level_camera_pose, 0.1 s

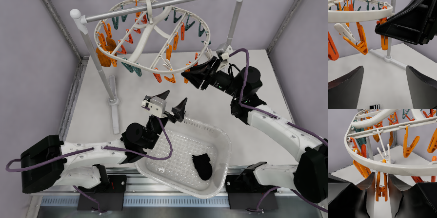R 60 513 440, -86 -19 48, 46 15 88, 15. L 14 552 362, 48 -29 83, 85 -8 -52, 67. Camera 856, -4 87 49, 100 4 0
R515628360414481548546515588015 L503638340548471583585492448067

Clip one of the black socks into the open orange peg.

R515628360415481549546515587000 L503658339551502586586502449068
